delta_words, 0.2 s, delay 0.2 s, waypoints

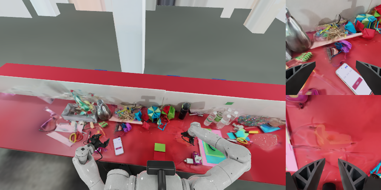R 425 1150 492, 3 98 20, -100 1 9, 26. L -326 1054 435, 32 58 74, 91 3 -42, 90. Camera 1279, 0 75 66, 100 -1 0

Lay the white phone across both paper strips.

R right 37 up 3 near 16 tipnear 2 cw 2 tipleft 1 open 1
